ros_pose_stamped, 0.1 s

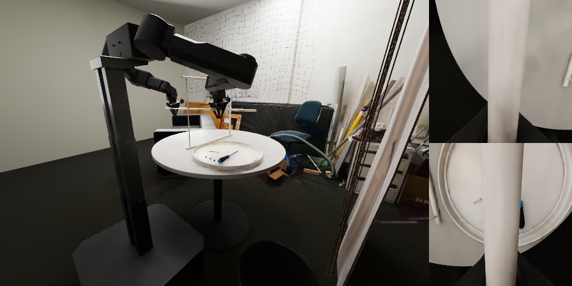R 368 -218 250, 9 -1 -100, -1 -100 1, 18. L 381 254 221, 9 -1 -100, 1 -100 1, 16. Camera -384 -854 409, 71 63 -31, 67 -75 0
right_pose: {position: {x: 0.3679, y: -0.2180, z: 0.2501}, orientation: {x: 0.999, y: -0.003, z: 0.045, w: 0.007}}
right_gripper: {position: 0.0179}
left_pose: {position: {x: 0.3812, y: 0.2544, z: 0.2207}, orientation: {x: 0.999, y: 0.007, z: 0.043, w: 0.005}}
left_gripper: {position: 0.0162}

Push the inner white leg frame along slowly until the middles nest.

right_pose: {position: {x: 0.3551, y: -0.2302, z: 0.2087}, orientation: {x: 1.000, y: -0.020, z: 0.019, w: 0.009}}
right_gripper: {position: 0.0174}
left_pose: {position: {x: 0.3653, y: 0.2576, z: 0.2161}, orientation: {x: 1.000, y: -0.002, z: 0.018, w: -0.018}}
left_gripper: {position: 0.0168}
